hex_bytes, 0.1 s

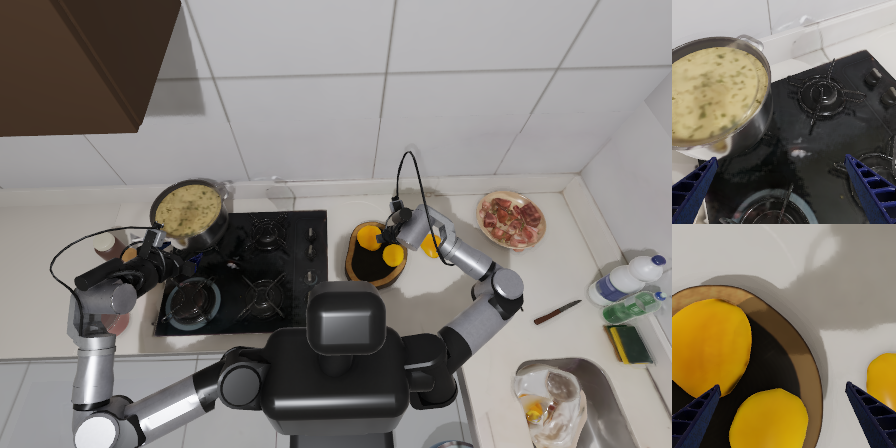R 200 1121 603, -9 89 45, 98 -1 22, 100. L -445 932 459, 26 59 76, 94 2 -34, 103. Camera 1214, -1 86 50, 100 1 0

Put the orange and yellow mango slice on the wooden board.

77F9397ED8307C677809D800800800800800800000
